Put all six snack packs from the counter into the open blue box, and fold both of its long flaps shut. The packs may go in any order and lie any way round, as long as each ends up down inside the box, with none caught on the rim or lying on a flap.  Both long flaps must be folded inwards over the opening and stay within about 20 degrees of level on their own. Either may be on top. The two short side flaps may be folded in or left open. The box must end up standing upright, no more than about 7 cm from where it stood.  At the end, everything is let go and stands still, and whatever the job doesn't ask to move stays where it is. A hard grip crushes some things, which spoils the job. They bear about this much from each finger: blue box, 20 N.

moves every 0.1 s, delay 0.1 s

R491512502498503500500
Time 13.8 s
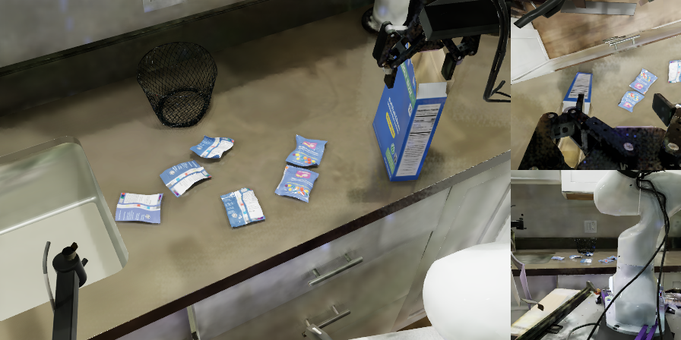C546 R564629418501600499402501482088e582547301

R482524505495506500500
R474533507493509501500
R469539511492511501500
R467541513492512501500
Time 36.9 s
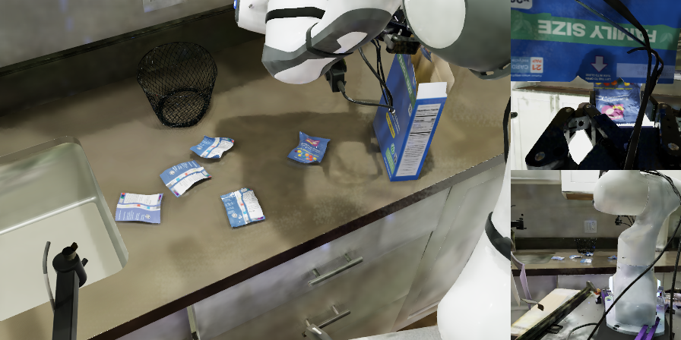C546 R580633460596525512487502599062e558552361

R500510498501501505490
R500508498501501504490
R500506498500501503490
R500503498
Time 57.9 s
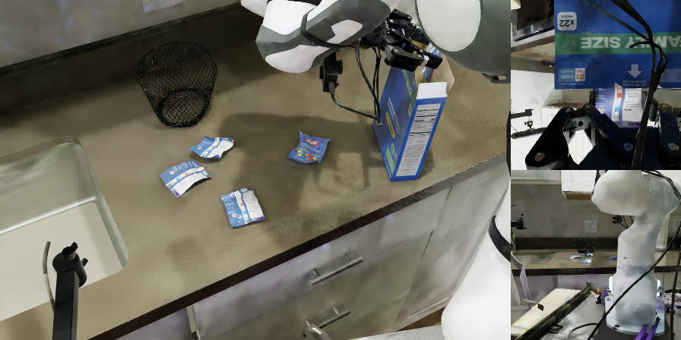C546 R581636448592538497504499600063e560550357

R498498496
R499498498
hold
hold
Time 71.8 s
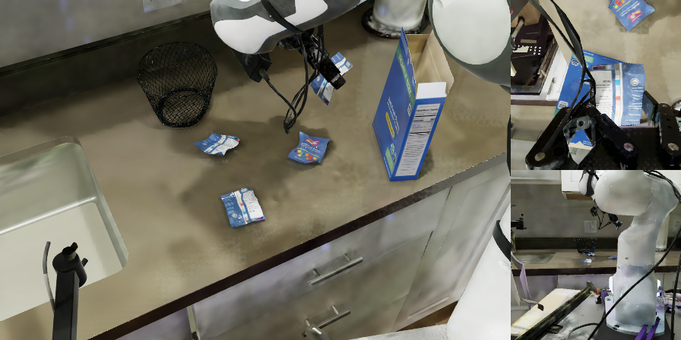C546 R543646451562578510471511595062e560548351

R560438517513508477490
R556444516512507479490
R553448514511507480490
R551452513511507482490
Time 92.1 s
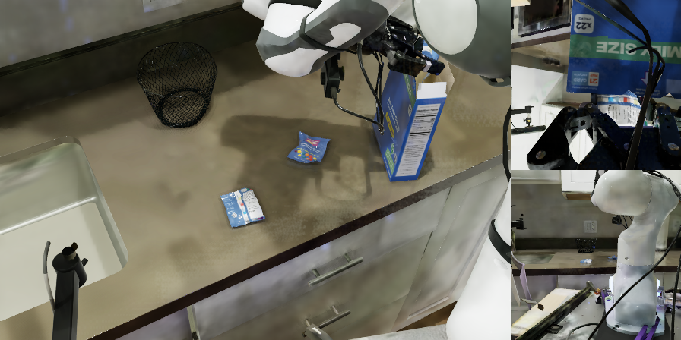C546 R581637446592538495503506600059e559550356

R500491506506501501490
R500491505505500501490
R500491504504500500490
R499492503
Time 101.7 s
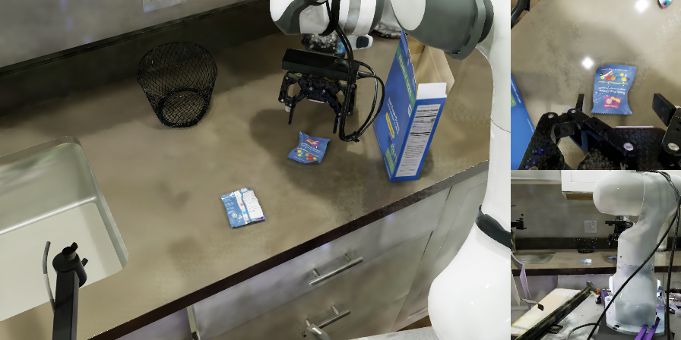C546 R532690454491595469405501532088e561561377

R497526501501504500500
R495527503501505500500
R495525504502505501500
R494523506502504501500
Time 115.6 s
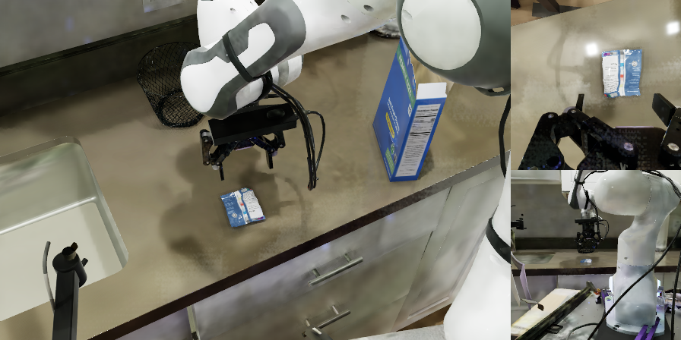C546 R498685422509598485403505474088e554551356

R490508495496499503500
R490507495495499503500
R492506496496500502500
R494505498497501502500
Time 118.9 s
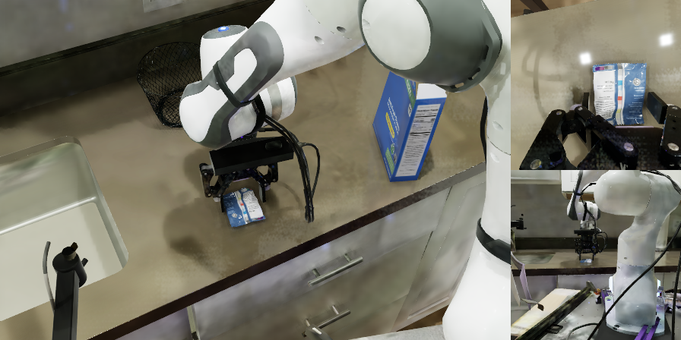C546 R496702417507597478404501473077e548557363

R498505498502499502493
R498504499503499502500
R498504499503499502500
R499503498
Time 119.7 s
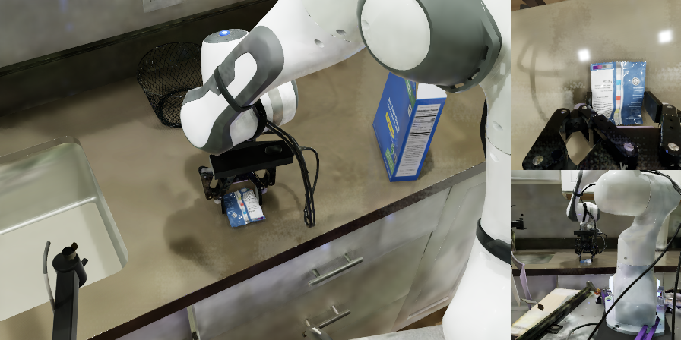C546 R495703417505598480404500472069e548557363

R502501497500500499460
R502501497499500499460
R502502497499500499460
R503501497499500499460
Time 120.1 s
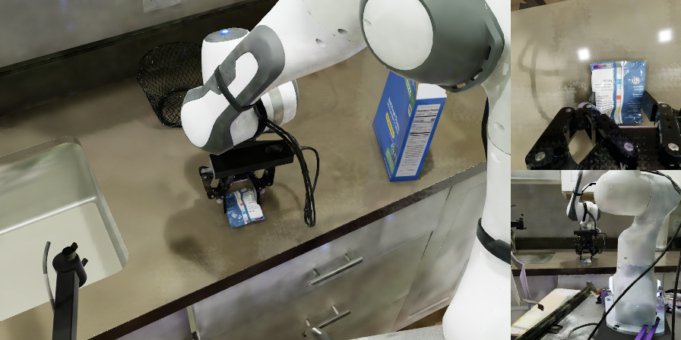C546 R495702417505598481404500472062e548557363

R502500497499500499460
R502500497499500499460
R502500497
R502500497
R502500497
R502500497
R502500497
R502500497
R502500497
R502500497
R502500497
R502500497
R502500497
R502500497
R507486499502496503490
R511471500506493507490
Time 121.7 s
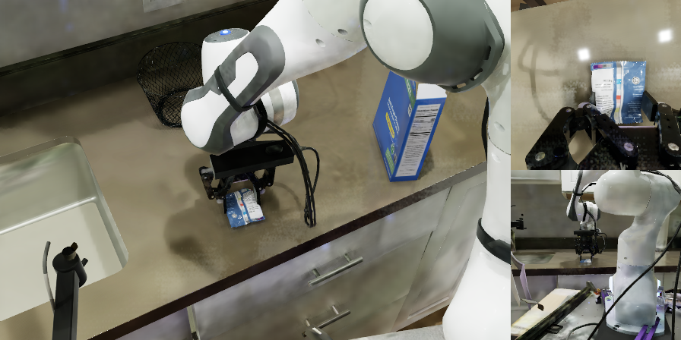C546 R495702417505598481404499472062e549556362

R521454504510490511490
R530439506512488514490
R538431508514486516490
R543428507515485517490
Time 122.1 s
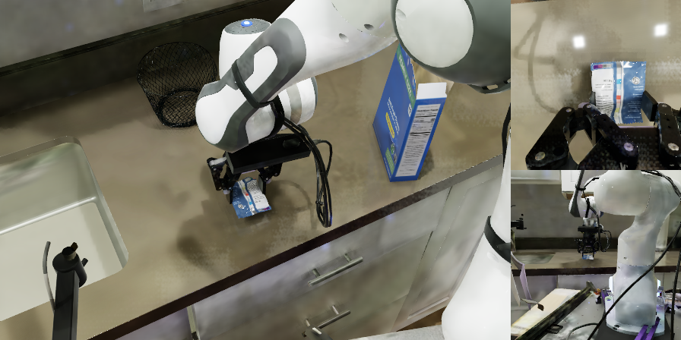C546 R499694419497599489407493464061e555551356

R545431507515485517490
R545433506516485517490
R545436508516484517490
R543438509516484517490
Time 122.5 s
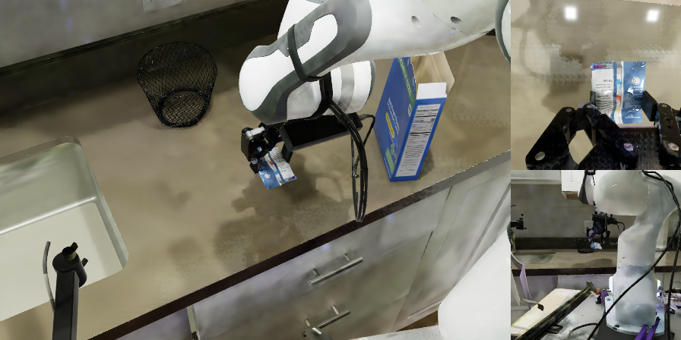C546 R512674424478597504416483448061e571544337

R542439509515484518490
R539440510515484518490
R536440509515483519490
R533441507514482519490
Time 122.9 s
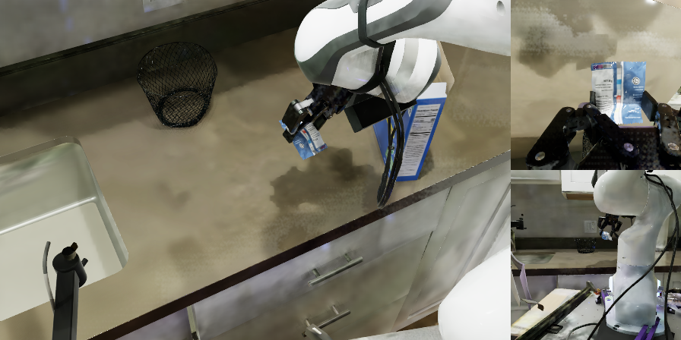C546 R523661428464592514426480436061e583543325

R530442506513482520490
R529442507513482520490
R529444508513481520490
R529444510514481520490
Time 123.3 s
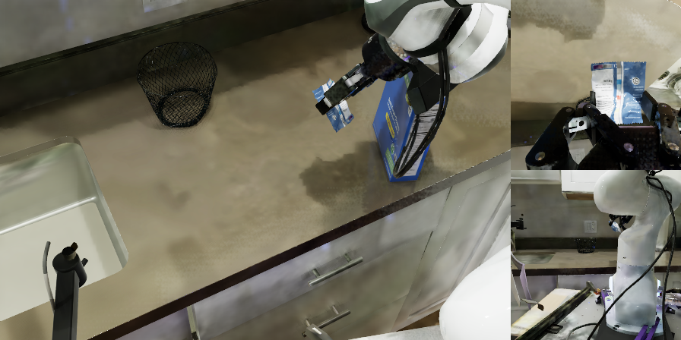C546 R535648432447583519439479423061e595545315

R529444514514481521490
R530445517514481521490
R532448519514481521490
R535450521514482520490
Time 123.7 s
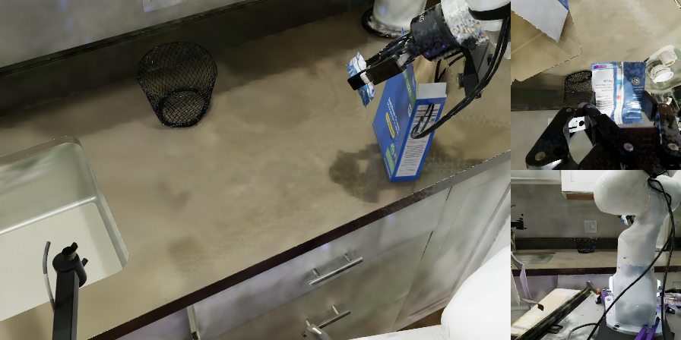C546 R545636435430569519457480412061e605549312

R537455522514482519490
R539459523514483518490
R529469519511487513490
R532475520511487512490
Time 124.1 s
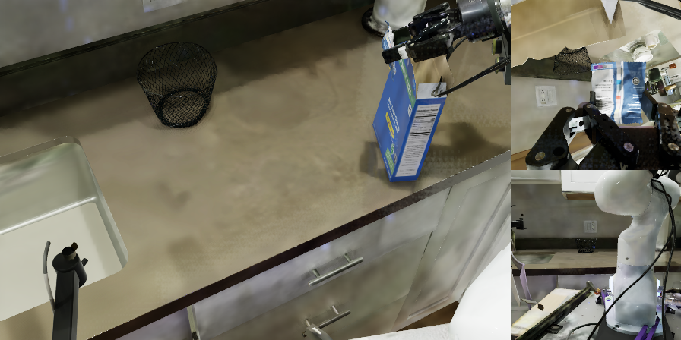C546 R556625439415551515473484405061e612551316

R534477520511486512490
R530481518509488509490
R534484519509489508490
R535484518510489508490
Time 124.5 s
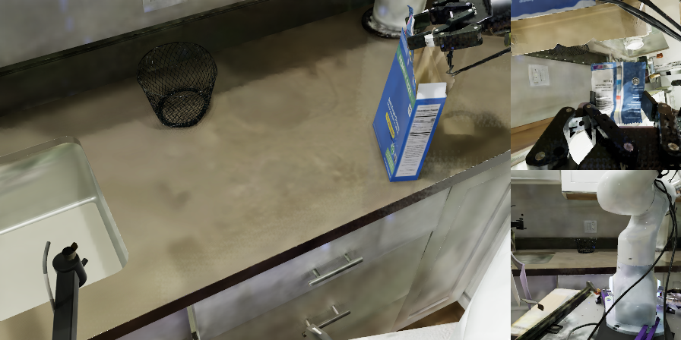C546 R564621443409539511484490402061e617553324

R535493517510489508490
R534502515509490508490
R525512509507492505490
R517516504505494503490
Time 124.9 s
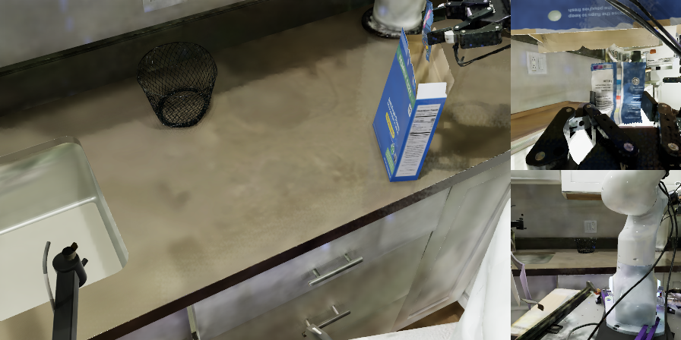C546 R572623448405531507491496400061e621555332

R511515500504495502490
R509508500503496501490
R509507501503497501490
R509507502503497500490
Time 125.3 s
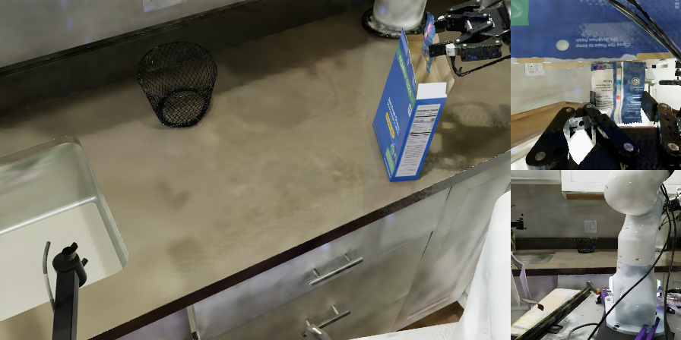C546 R573628448404529505494497400061e625558336

R509509502503497500490
R509509503503498500490
R508508503504498500490e509507505
R508508503504498500490
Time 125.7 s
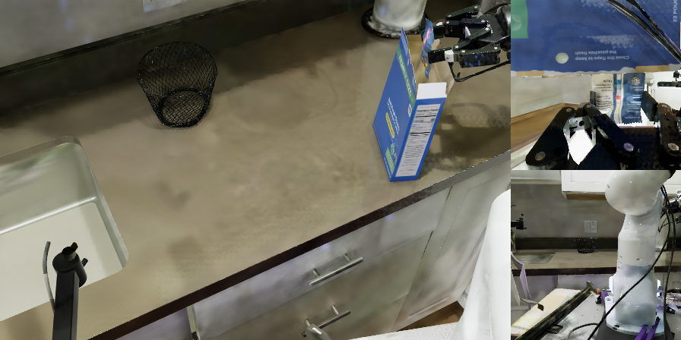C546 R573631447404529504495497400061e627560337

R508509503503498499490
R508507503503498499490
R508504503503498499490
R508502502503498499490
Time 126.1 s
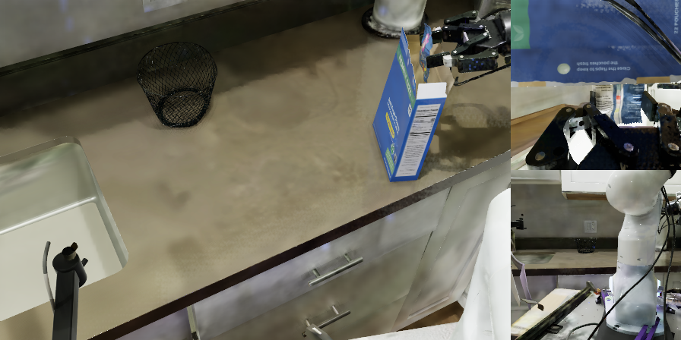C546 R573634448404529504495497400061e627560338

R509501502503499499490
R509500502503499500490
R508499503503499500490
R506497503
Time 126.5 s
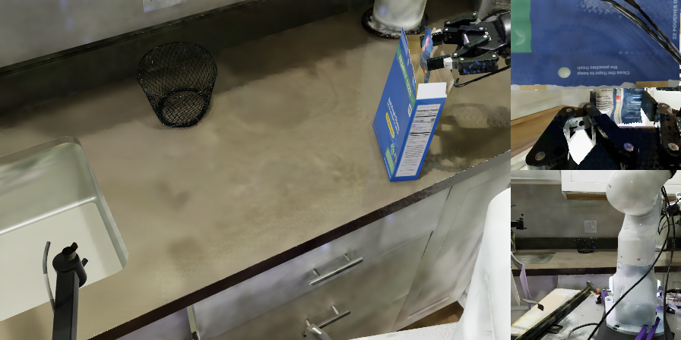C546 R574635447404529504496498400061e628561338

R504496503
R502497502
hold
hold
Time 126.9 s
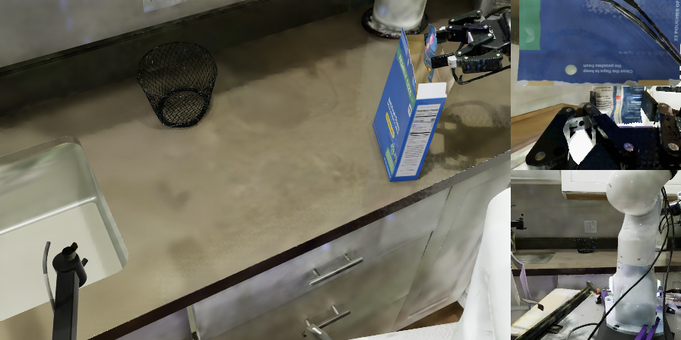C546 R575634448404529504496501400061e629562338

R499499498
R499499498
R500499498
R500499498
R500499498
R500499498
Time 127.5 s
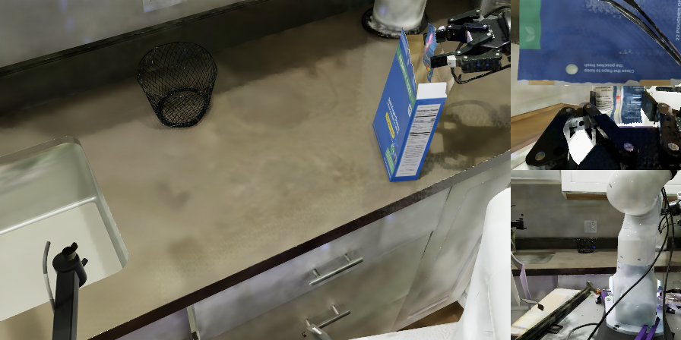C546 R575634449404529504496501400061e629562339

hold
hold
hold
R501500499499500499527
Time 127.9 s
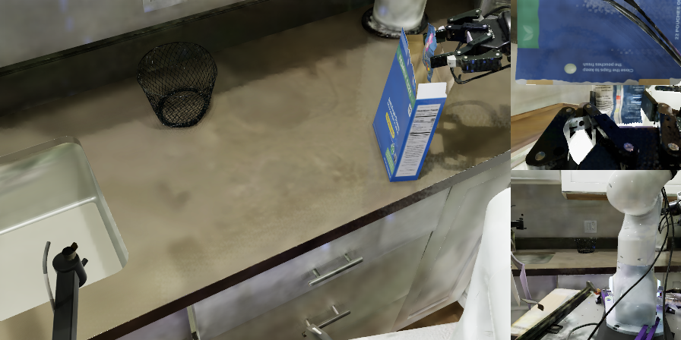C546 R575634448404528503497501400061e629562339

R501500499499500499527
R501501499499500499527
R501501499499500499521
R501501499499500499511
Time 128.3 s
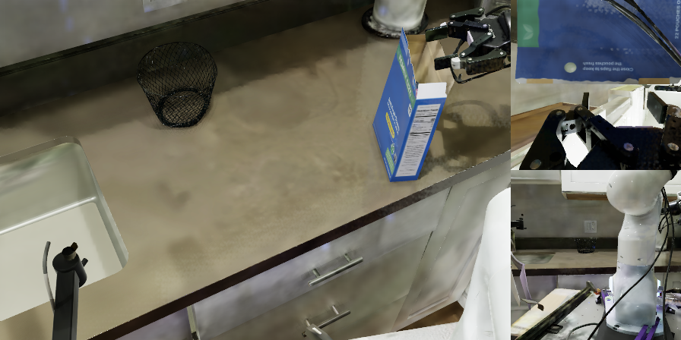C546 R575634448404528503497501400087e629562339

hold
hold
hold
hold
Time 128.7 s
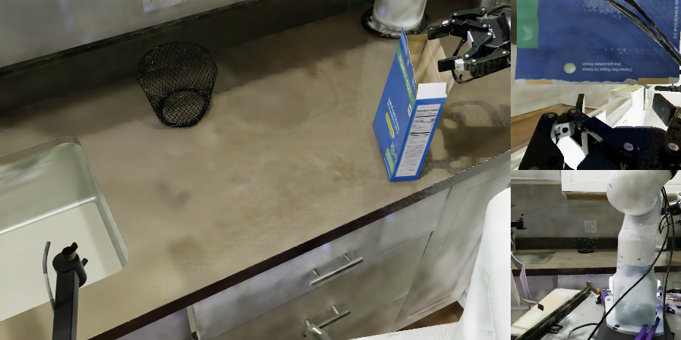C546 R575634448404529503497500400088e629561339

hold
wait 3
R504493501496506497500
R508485502492511494500
R508484504488516490500
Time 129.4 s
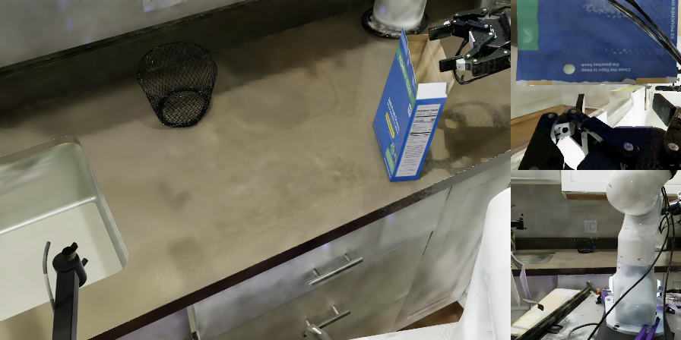C546 R576633448405530504495498400088e627560338

R504488504486519487500
R498499505484521485500
R495510507483522484500
R494517508483522484500
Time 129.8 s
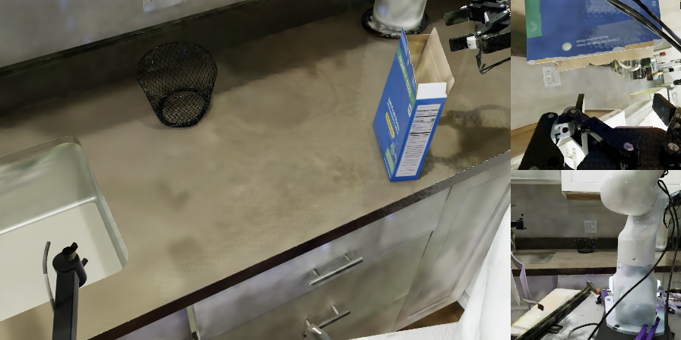C546 R579625449411542515477485404088e615552330

R495518508483523485500
R496515508484523487500
R497510507486523488500
R499508506487522487500
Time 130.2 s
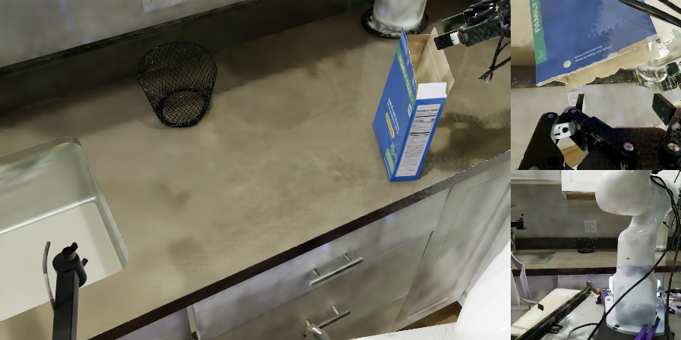C546 R577629451421557522458474413088e604547327

R499506505487522487500
R498503504488522487500
R498501503488522488500
R499500501489522488500
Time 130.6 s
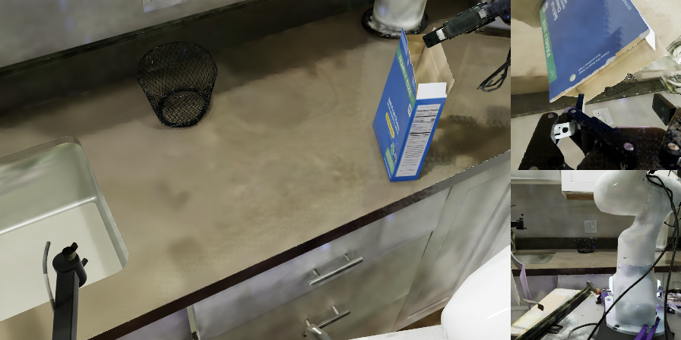C546 R577632453437573526435468431088e599545324

R500499501489522488500
R500499501490522488500
R500498501490522487500
R500498501490522487500
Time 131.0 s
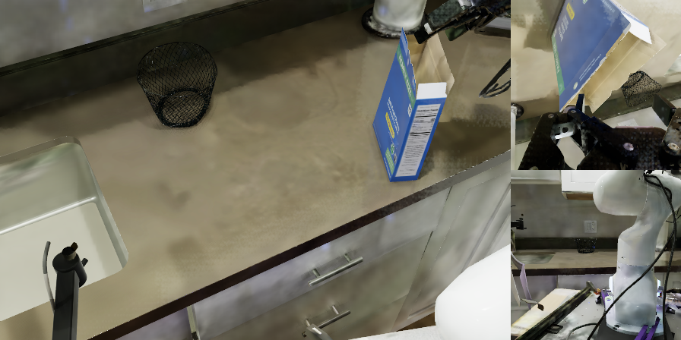C546 R577632453450583525421468448088e595544322

R501498501490522487500
R502498502490522487500
R503498504490522487500
R504497505490522486500
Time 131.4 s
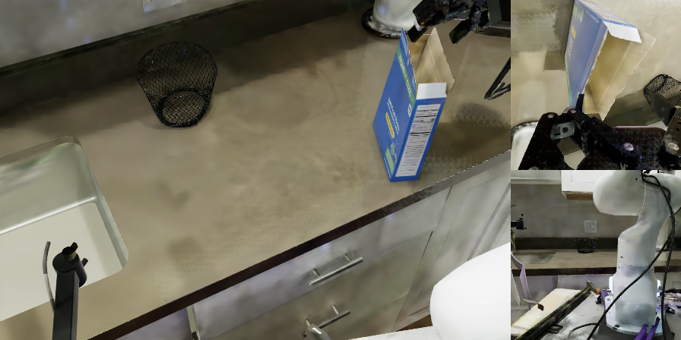C546 R577632452468592522407475473088e590544321

R503497505488521486500
R502498505487521487500
R501498505487521487500
R501499506491515490500
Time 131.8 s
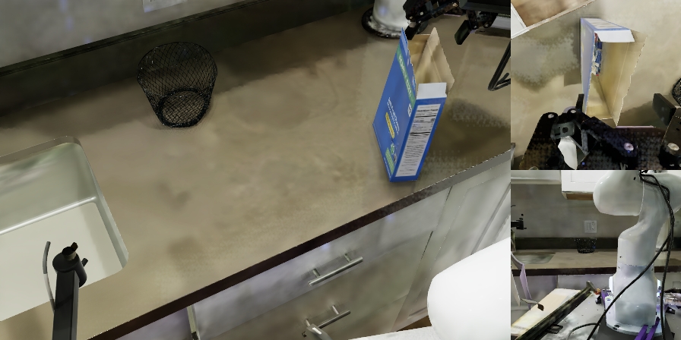C546 R578632451483597515402484493088e586543323

R501498507495508494500
R501498506498504497500
R501497505
R500496504
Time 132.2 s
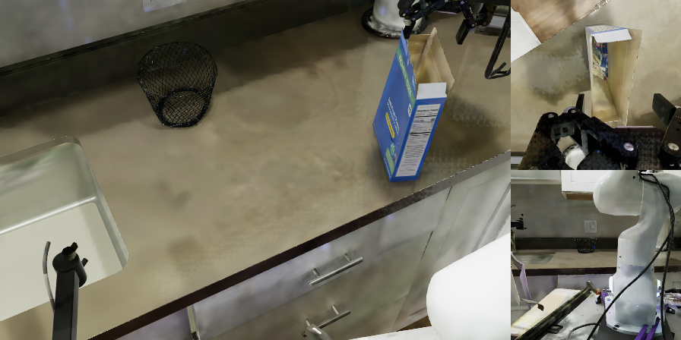C546 R578633452490599509401490504088e584543327

R498496503
R498496502
R498498501
hold
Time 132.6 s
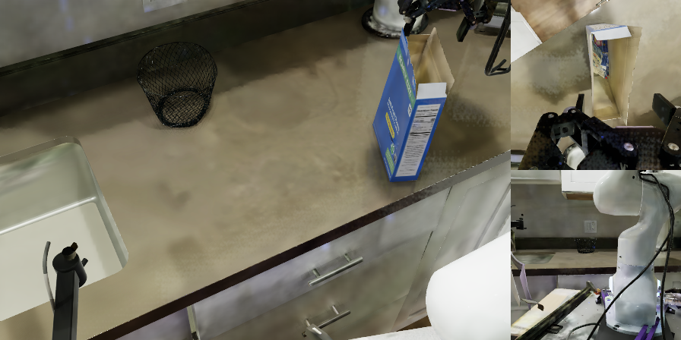C546 R578632453491599510401490504088e583543328

hold
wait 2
R500511501
R501522501
R501532502
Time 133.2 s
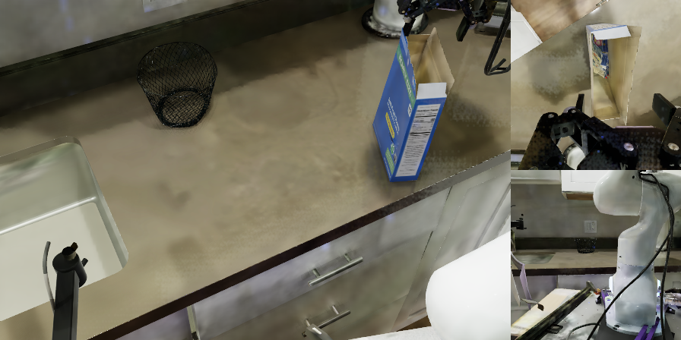C546 R578633452491599509401491504088e583543329

R501538503
R501531504
R501521503503499501500
R500511502504499502488
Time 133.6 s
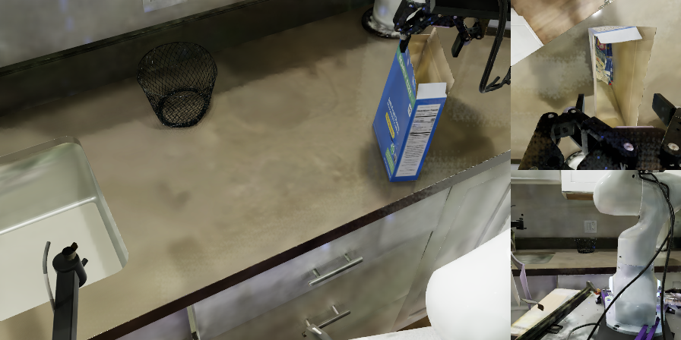C546 R578642453493599507400492505088e582543332

R499504502504499502488
R499502501504499502490
R499501501504499502500
R499502500503499502500
